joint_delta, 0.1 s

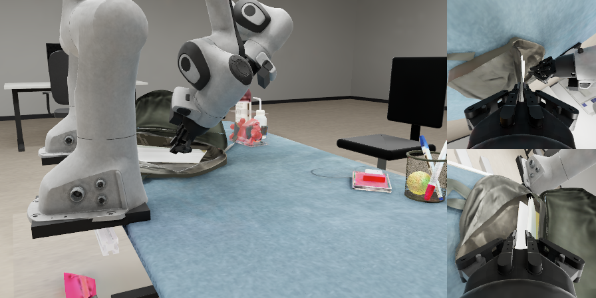R joints 12 5 13 -165 86 131 89, 204 1 66, -26 73 -64, 29 69 67, 20. L joints 10 17 -34 -122 -7 96 -30, 336 46 172, -68 2 -73, -46 -79 40, 6. Camera -79 -1042 298, 37 90 -22, 93 -38 0

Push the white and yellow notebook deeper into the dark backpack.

R495555491528479513498480 L500500500500500500500494
